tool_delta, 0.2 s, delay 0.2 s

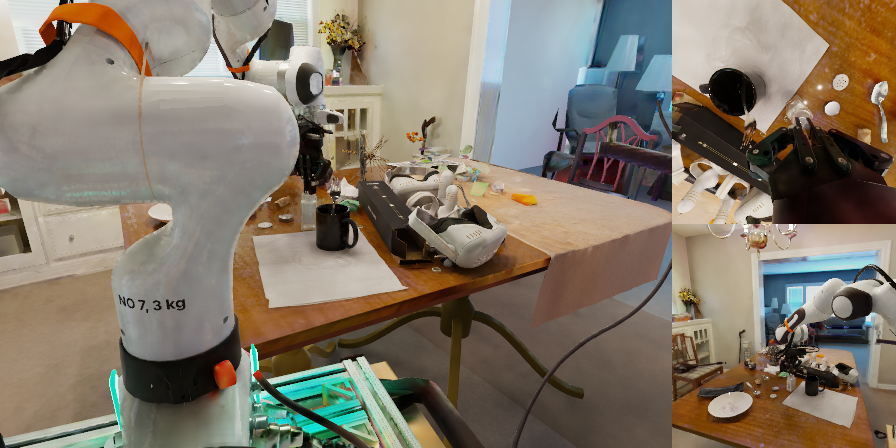R -67 302 1060, 0 100 0, -76 0 65, 14. Camera 416, 0 35 94, 100 -1 0

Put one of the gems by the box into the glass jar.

R500499496500500500486
